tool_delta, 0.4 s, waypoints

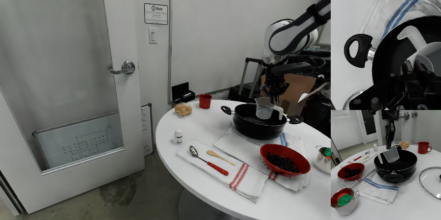R 525 310 703, 18 96 -20, -98 18 -1, 5. Camera 500, 1 46 89, 100 -1 0

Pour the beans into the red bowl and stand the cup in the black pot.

R456508556479526490495
